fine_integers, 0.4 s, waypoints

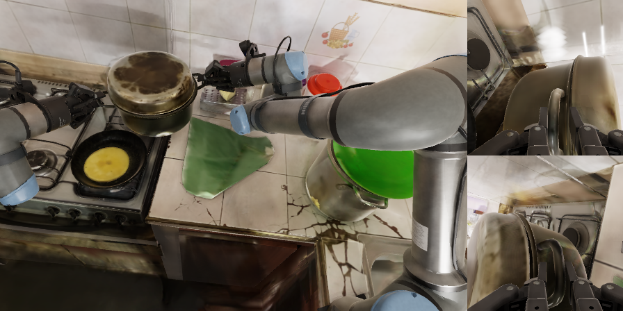R 749 -163 165, 48 72 -50, 2 -58 -82, 20. L 703 142 168, 65 -67 -37, 16 -35 92, 22. Camera 80 3 751, 52 -26 -81, -27 -95 13
74891,-16337,16542,-21288,2609,-5547,1952,70316,14169,16798,18907,6250,5887,2231

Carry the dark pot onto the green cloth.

74165,-17412,16824,-21302,2143,-5186,0,68267,12793,17156,18803,6706,6168,2235
